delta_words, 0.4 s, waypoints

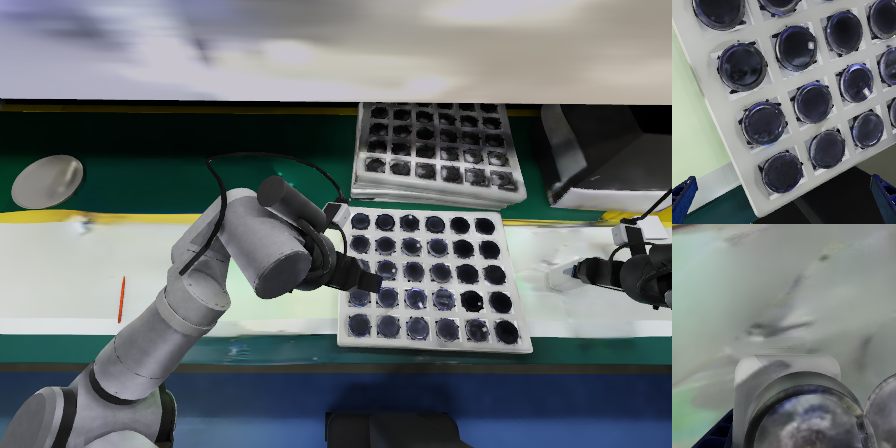R 574 660 199, 9 91 41, 97 1 -23, 52. L 31 551 154, 43 89 13, 87 -37 -33, 103. Camera 740, 1 90 44, 100 -1 0

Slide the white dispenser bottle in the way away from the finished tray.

R right 60 away 20 tipaway 0 close 15 L right 1 tipaway 0
